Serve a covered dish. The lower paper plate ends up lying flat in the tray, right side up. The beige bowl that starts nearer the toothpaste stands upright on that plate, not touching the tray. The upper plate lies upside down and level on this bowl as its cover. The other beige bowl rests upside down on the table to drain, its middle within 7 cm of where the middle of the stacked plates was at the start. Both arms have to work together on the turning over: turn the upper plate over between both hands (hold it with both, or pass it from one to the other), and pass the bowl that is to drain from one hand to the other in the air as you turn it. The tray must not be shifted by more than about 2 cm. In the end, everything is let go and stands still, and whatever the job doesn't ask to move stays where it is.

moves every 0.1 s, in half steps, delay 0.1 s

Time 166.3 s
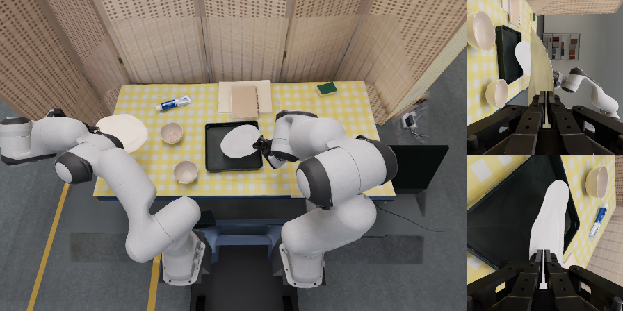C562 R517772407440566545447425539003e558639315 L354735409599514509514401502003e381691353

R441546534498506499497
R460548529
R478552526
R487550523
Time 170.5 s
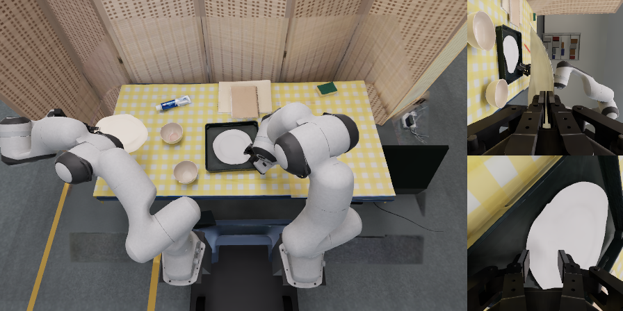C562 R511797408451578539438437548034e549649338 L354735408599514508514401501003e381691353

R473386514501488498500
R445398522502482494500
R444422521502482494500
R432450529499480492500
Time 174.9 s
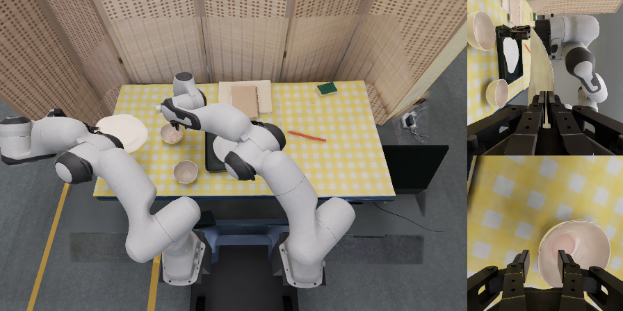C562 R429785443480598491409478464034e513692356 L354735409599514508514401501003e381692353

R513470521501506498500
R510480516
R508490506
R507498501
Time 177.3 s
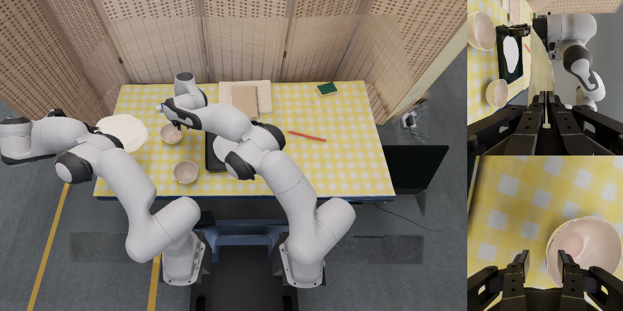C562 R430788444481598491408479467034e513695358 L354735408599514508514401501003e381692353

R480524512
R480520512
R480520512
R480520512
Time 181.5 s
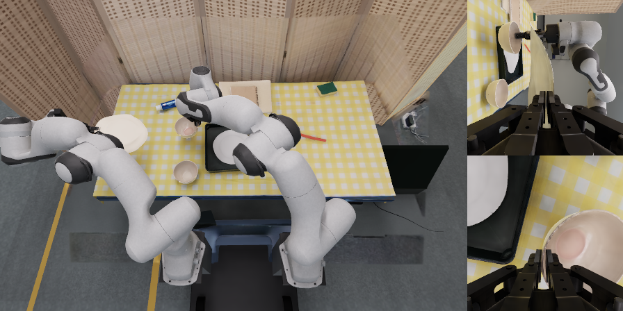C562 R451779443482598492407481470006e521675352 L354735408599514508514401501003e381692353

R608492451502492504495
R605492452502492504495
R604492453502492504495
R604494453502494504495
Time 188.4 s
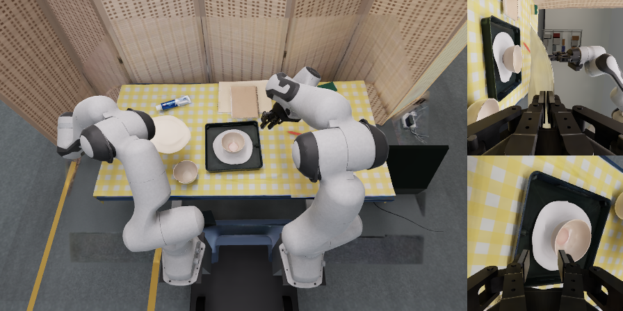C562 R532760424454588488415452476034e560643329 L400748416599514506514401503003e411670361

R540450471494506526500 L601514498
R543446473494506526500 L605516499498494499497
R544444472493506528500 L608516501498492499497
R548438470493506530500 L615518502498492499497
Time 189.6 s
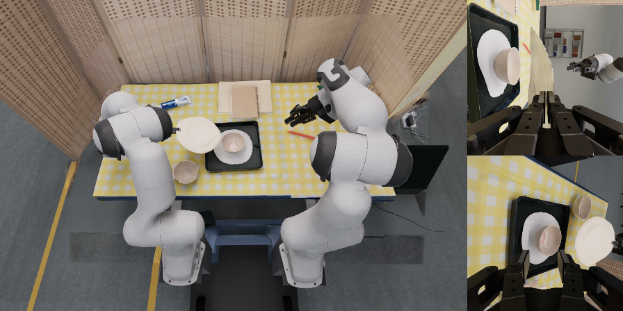C562 R554741416429569487432428488034e569641323 L434757420599514506514401503003e425662359

R507470498499500514500 L599516493496494499497
R504478501498500512500 L602518493496494499497
R500482503500500510500 L603518492496494502497
R497486503501500508500 L612520494496494502497
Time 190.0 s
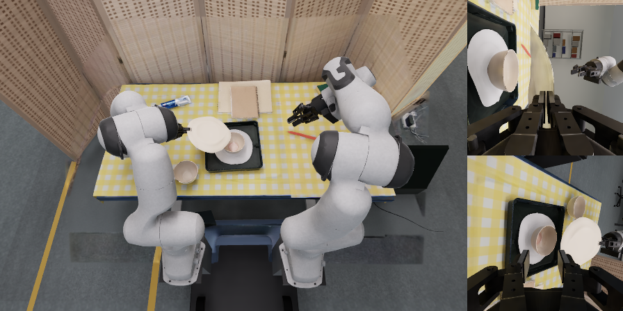C562 R556739415427567487434426489034e569641322 L446760422599513506513401503003e429661359

R496486502501500508500 L595516488496496502497
R496488502499500507500 L595524485496496502497
R499490502499500507500 L588532485496496502497
R500494503 L585536485496494502497
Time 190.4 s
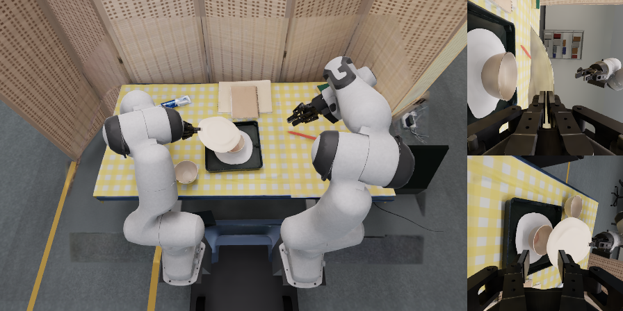C562 R555738415425565487436424489034e569641322 L457763423599513506513401504003e433661359

L567528482496496502497
L555534481
R500504503 L544538482
R500506503 L538542482
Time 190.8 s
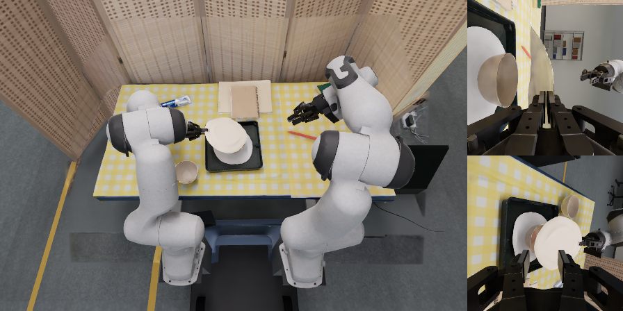C562 R556737415424564487437423489034e570641322 L464766424599513507513401504003e435661359

R500504503 L538544482
L537542481
L535538482
L532534483
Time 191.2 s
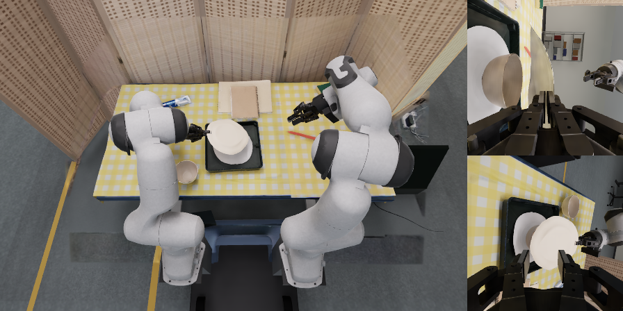C562 R556737416424564487437423489034e570641323 L466769424599513508513401504003e436663361

L534532484
L533532486
L533532486
L530528486
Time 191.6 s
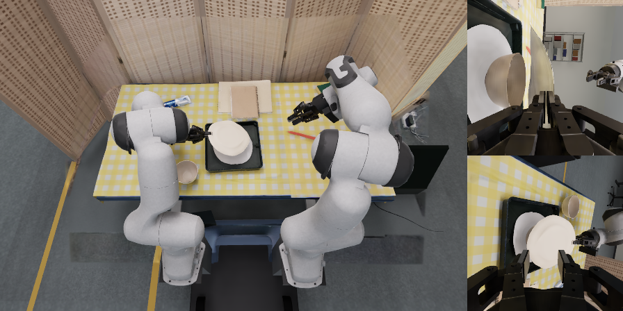C562 R556737416424564487437423489034e570641323 L467772423599513508513401504003e436664362

L527524486
L524518486
L524516486
L523514488
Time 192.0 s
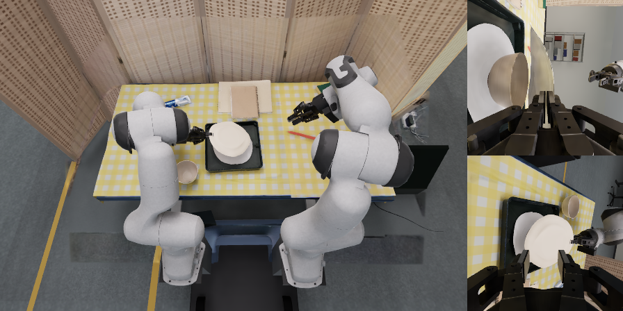C562 R556737416424564487437423489034e570641323 L468774423599514508513401504003e436665363

L517508488
L509504489
L501500493
L497496497
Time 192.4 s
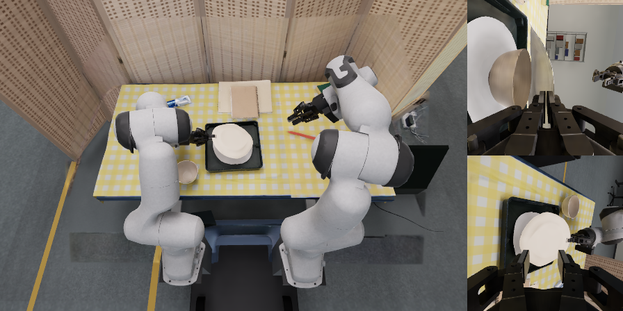C562 R556737416424564487437423489034e570641323 L471776422599514508514401506003e438665363

L494494501
L496492502
L496492502
L496492502
L496492502
L497494500
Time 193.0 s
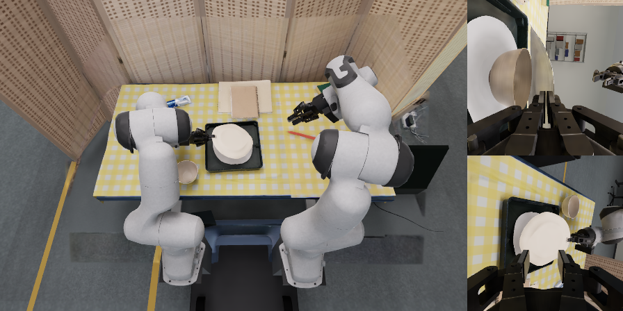C562 R556737416424564487437423489034e570641323 L471776422599514508514401506003e438664363

L498498499
hold
hold
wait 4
L500506500499500504531
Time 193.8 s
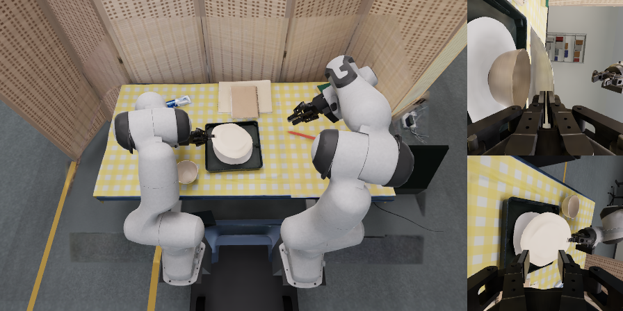C562 R556737416424564487437423489034e570641323 L471775422599514508514401506003e437664362

L500510500500500510531
L501524498499502523528
L505532497499502536519
L509540495500504544509
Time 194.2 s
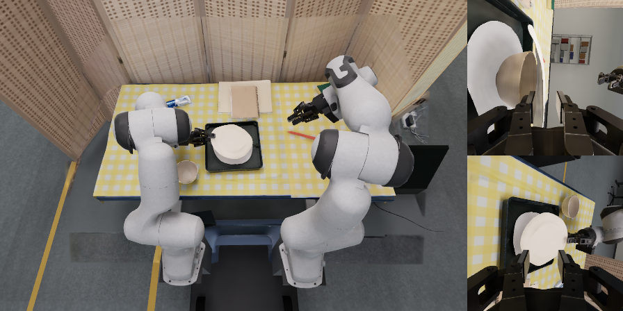C562 R556737416424564487437423489034e570641323 L470778422597520510520402505029e438663361

L509542492499506548500
L505540491496506546500
L500540490496504543500
L488532490496502533500
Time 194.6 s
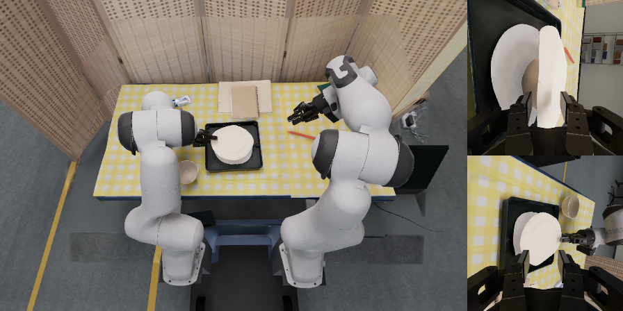C562 R556737416424564487437423489034e570641323 L471785423590542509542409504033e443659357

L476524488497502526500
L461504488496502515500
L449486489495502509500
L442456488498504506500
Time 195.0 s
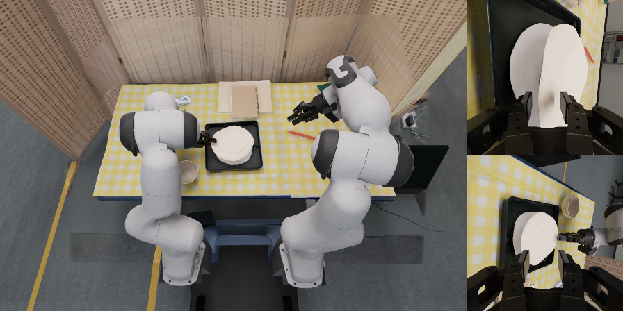C562 R556737416424564487437423489034e570641323 L468788422584553508553415504033e444657355

L441432487500506503500
L447430482509514502500
L454434477516522500500
L463456469524530502500
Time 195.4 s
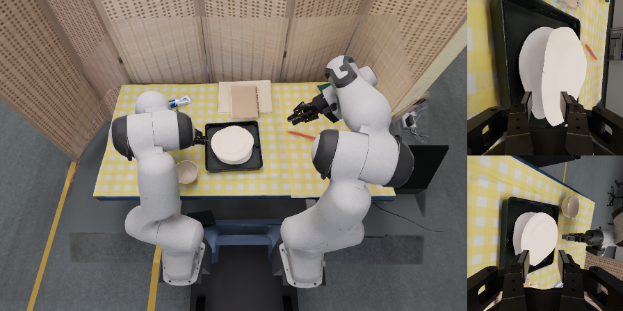C562 R556737416424564487437423489034e570641323 L458782421582556507557418499033e442653351

L468476466529538503500
L471490463533542504500
L471496463533544504500
L470498465534544502500
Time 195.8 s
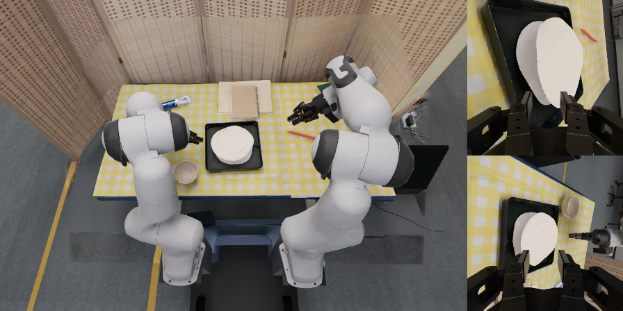C562 R555737416424564487437423489034e570641323 L453778418581559502558422477033e439651347

L468496466534544502500
L466494466536544504500
L466492466536544504500
L466492466536544504500
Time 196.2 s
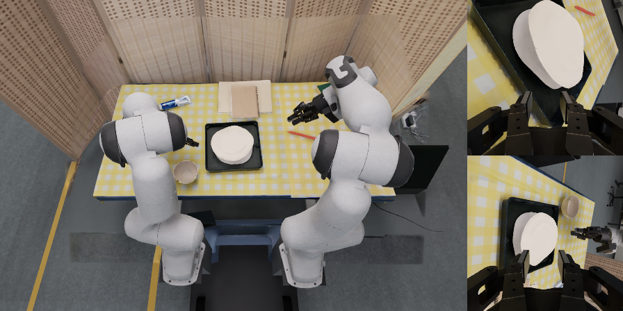C562 R555737416424564487437423489034e570641323 L448779413578562497553430452033e438650346

L466494466536542504500
L466494466535542505500
L464496468536542507500
L463498467538542508500
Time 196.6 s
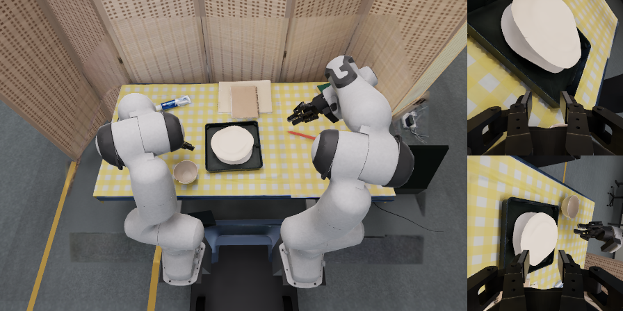C562 R555737416424564487437423489034e570641323 L443778409576565492543442430033e436649344

L461498468538542508500
L464498468535540508500
L466498469533538507500
L474498476526530506500
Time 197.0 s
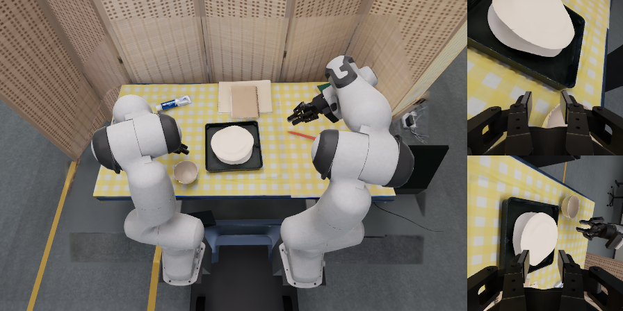C562 R555737416424564487437423489034e570641323 L437778406571570490529458414033e435647341

L477498478522526505500
L480500481519524505500
L480500481519522505500
L480500481517520504500
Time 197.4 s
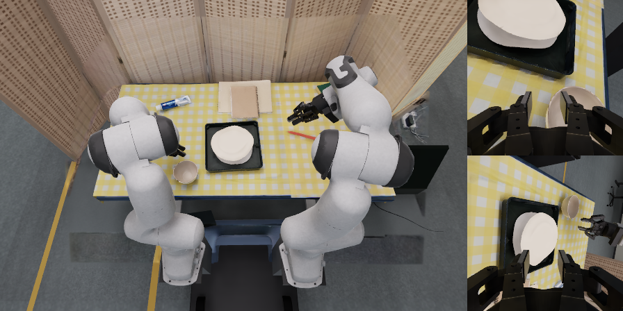C562 R555737416424564487437423489034e570641323 L434778404568572490519470407033e434646338

L481500482515518504500
L481500482513518503500
L485500487510514503500
L488500490506510502500
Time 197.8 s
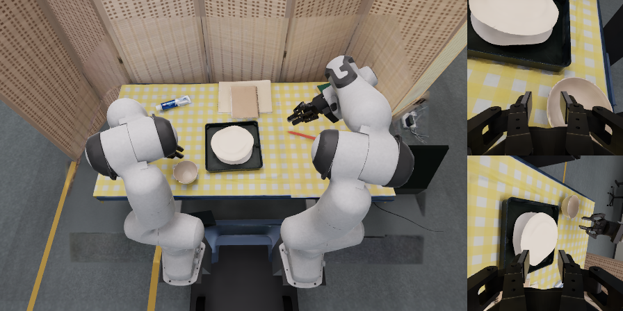C562 R555737416424564487437423489034e570641323 L432778402566574490511477403033e433645337

L492500491503506503500
L494502492
L494502492
L494502492
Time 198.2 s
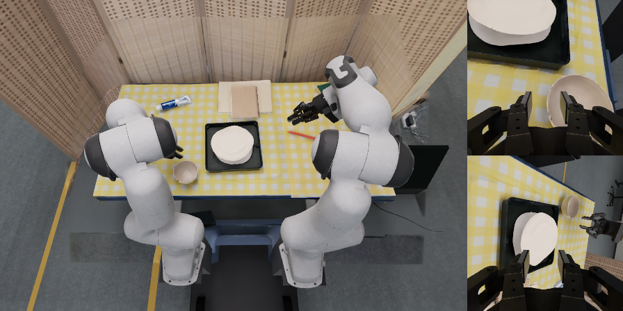C562 R555737416424564487437423489034e570641323 L432778402566575490510479403033e433645336

L494500495
L497500497
hold
hold
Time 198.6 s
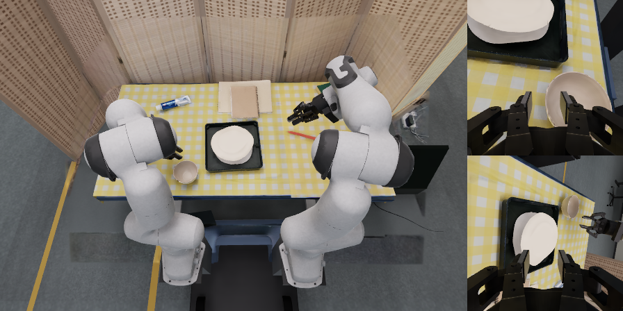C562 R555737416424564487437423489034e570641323 L431778401565575490508479403033e433645336

hold
L505510497
L509520495
L516538490
L523548491
L525554495
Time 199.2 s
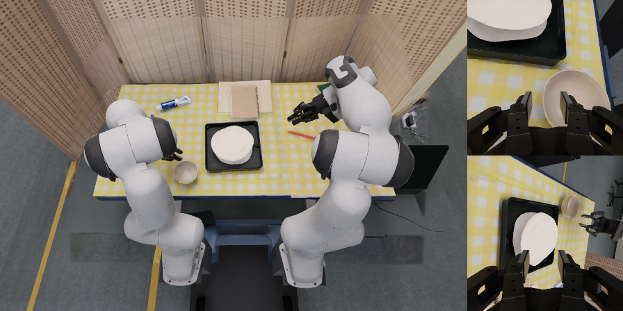C562 R555737416424564487437423489034e570641323 L431780399565575489508480402033e433645336

L524554499
L519552502
L515546507
L514542509
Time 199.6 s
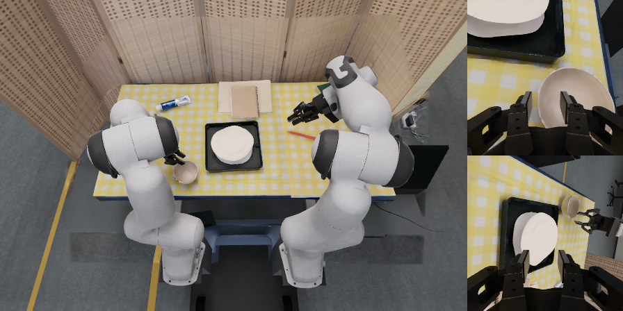C562 R556737416424564487437423489034e570641323 L434785397565575489508480402033e434646338

L512538510
L510532510
L510530510
L510532510
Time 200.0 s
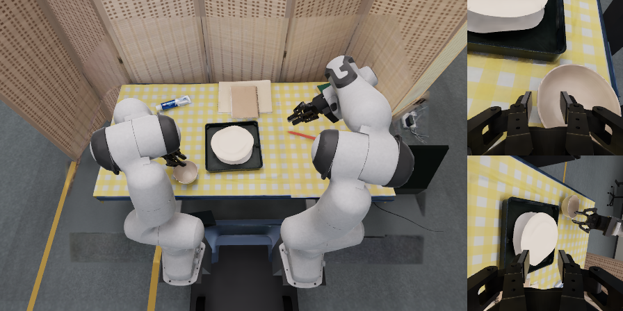C562 R556737416424564487437423489034e570641323 L434788396565575489507479402033e435647341

L510530510
L510526510
L510522510
L508520512
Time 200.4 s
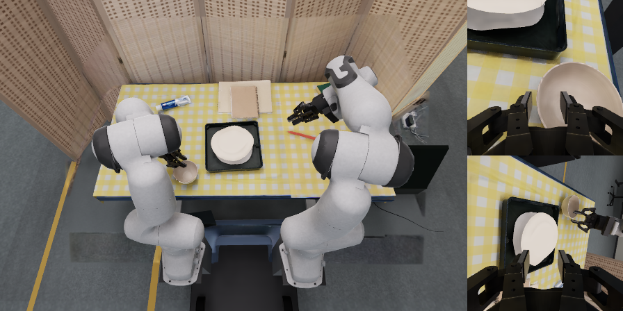C562 R556737416424564487437423489034e570641323 L435790396565575489507479402033e435648342

L507518514
L507518514
L507516511
L502512510
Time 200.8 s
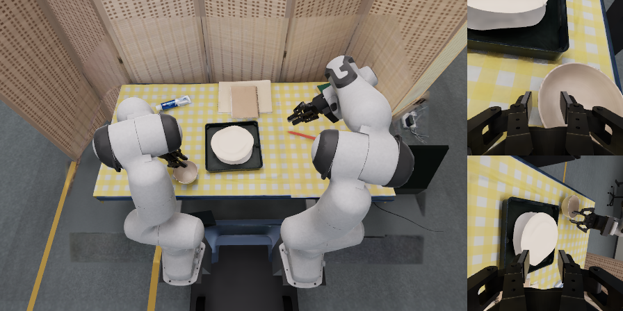C562 R556737416424564487437423489034e570641323 L436791396565575490508480402033e435648343

L498506509
L495500509
L495496506
L499496502
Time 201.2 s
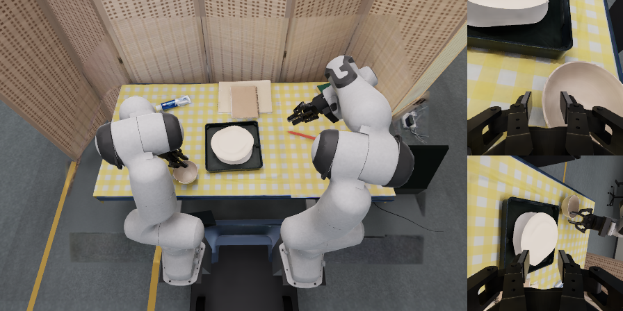C562 R556737416424564487437423489034e570641323 L436793397565575490508479403033e436650345

L501496498
L504496495
L504496495
L504496495
L504496495
L503496497
L503496497
L503496497
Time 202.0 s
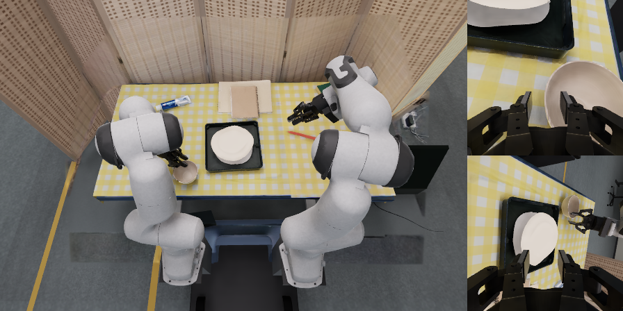C562 R556737416424564487437423489034e570641323 L435793398565575490509479403033e435650345

L501496498
hold
hold
L500498497500500500466
L500496497500500500466
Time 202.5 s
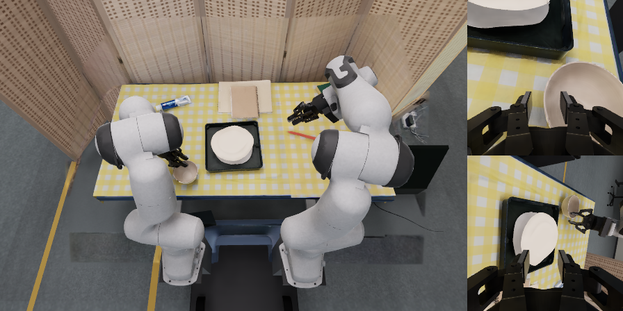C562 R556737416424564487437423489034e570641323 L436793398565575490508479403031e435650345

L500496497500500500470
L500496497500500500481
L500488497500500500490
L500480497500500500493
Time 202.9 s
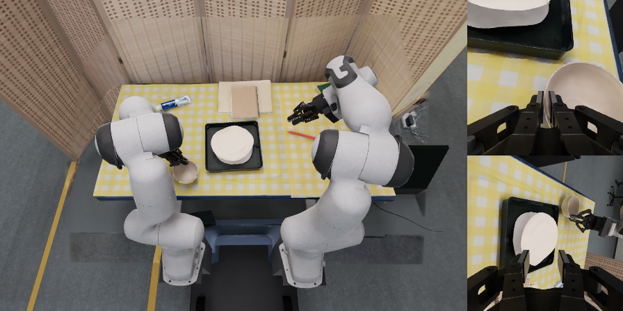C562 R556737416424564487437423489034e570641323 L436793398565575490508479403006e435649345

L500452497500500500493
L498424496497500500493
L498424496
L505412497494498501493
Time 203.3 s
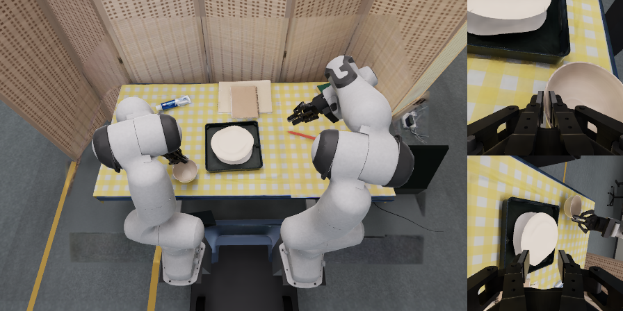C562 R556737416424564487437423489034e570641323 L436788398565575489507479402006e435647341

L514408493492498501493
L516422493489498501493
R496500499499498502500 L536436494477498502493
R491498498500498503500 L554452495466500503493
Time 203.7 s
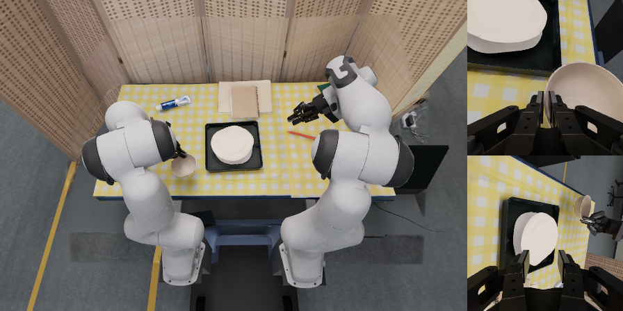C562 R556737416424564487437423489034e570641323 L437775399566574487507477403006e433643332

R477492499500494510500 L572466497455502504493
R464488499499490517500 L582476508448506506493
R450480498500486526500 L585484513444506505493
R442478501500484531500 L583492519441508508493
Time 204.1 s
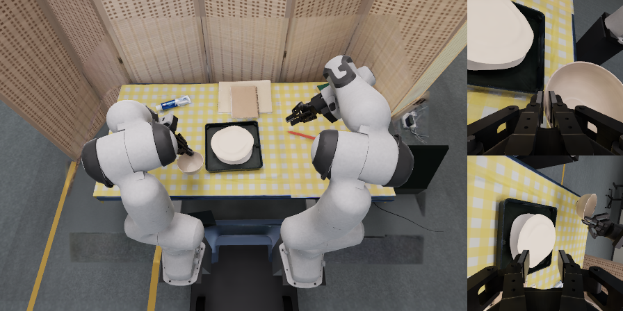C562 R553736415423562485439422489034e569641323 L448767397568569473506459409006e435643331

R441478506502484535500 L579500521441508508493
R441480508502482535500 L576504521440508510493
R443480512501482537500 L576504521440508507493
R442478514501482537500 L579502524440508507493
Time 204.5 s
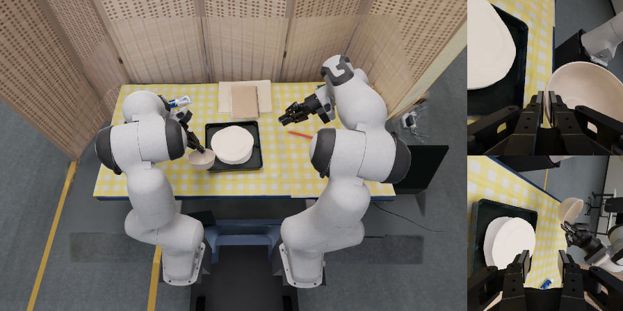C562 R544733413417551479451414486034e569642326 L461763397566559453503436424006e439646339

R443478515502482538500 L582500526441508506493
R445476517503482537500 L587500530441506506493
R445476517503482537500 L588498531441506506493
R446476515503482537500 L589498530442506504493
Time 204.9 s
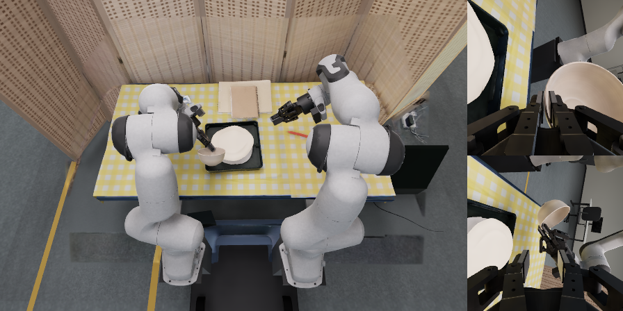C562 R535730412412538472465408483034e568644331 L473760397564544436502417445006e444654350

R446476515502482538500 L589498530444506505493
R448476516502482538500 L591498531444506505493
R449476518502484538500 L591498531442508504493
R452476517503484537500 L592496530442508504493
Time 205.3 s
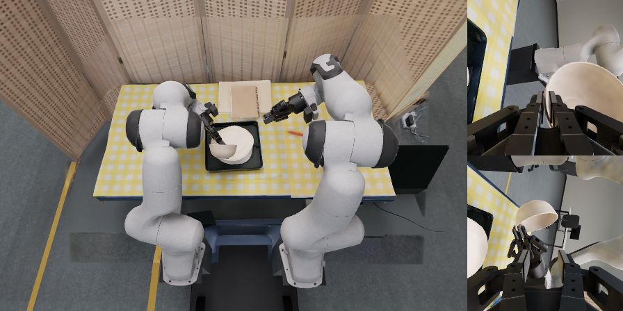C562 R526727412410525465480404481034e567647336 L485757398562525426501405469006e448663360

R463480516503486531500 L588498529445508504493
R475484518502490525500 L581500528448506504493
R488488518503492521500 L565504525458506504493
R496490517504496517500 L553504523463506503493
